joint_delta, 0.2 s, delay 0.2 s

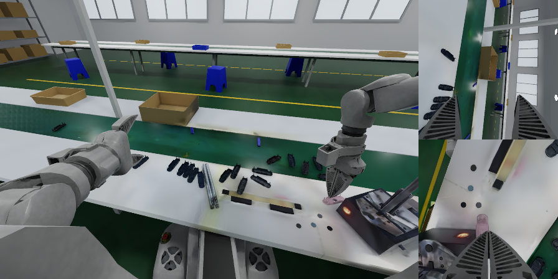R joints 40 -60 -157 -97 19 -6 66, 144 -417 57, -20 -6 -98, 95 24 -21, 0. L joints 127 -10 -8 -168 -97 10 55, 186 251 277, 94 0 -33, 33 3 94, 119. Base. Camera -236 26 577, 81 1 -59, 1 -100 0

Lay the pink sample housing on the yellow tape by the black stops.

R509496511426545380462500 B500500500
